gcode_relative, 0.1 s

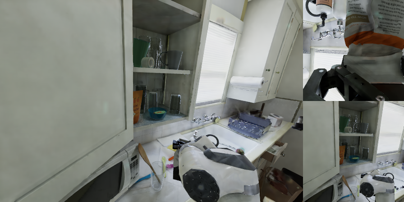R 471 12 298, 41 -84 -35, 89 46 -4, 80. Camera 299 494 646, 65 -71 -27, -73 -68 5

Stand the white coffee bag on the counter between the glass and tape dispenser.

G91 G1 X0.1 Y0.0 Z-13.2 A0.1 B0.0 C0.2 S39.9
